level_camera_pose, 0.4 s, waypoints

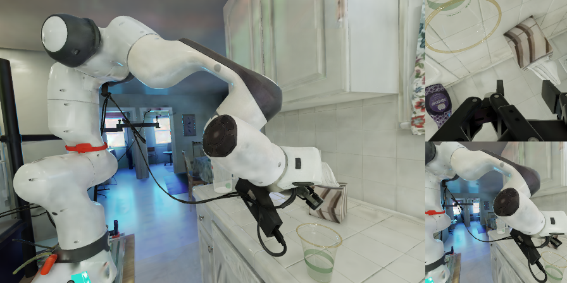R 243 184 438, 69 51 51, -31 -43 85, 49. Camera 388, 0 7 100, 100 7 0
R561546360569551551469457585049

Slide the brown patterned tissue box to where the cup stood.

R576547367566554553481445581036
